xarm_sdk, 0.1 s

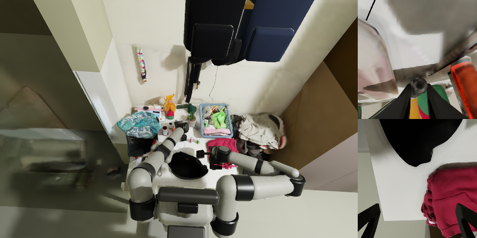R 301 -181 148, -1 0 -100, 100 -2 -1, 89. L 627 35 20, 52 36 -77, -33 92 21, 19. Camera -140 40 1215, 57 -1 -82, 2 -100 3
right.set_servo_cartesian([300.8, -181.3, 148.5, -179.7, -0.2, 89.0])
right.set_gripper_position(843)
left.set_servo_cartesian([627.1, 35.5, 20.2, 164.8, 36.8, -169.6])
left.set_gripper_position(178)

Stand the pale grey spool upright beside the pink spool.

left.set_servo_cartesian([627.3, 34.3, 23.3, 164.5, 36.3, -169.7])
left.set_gripper_position(127)
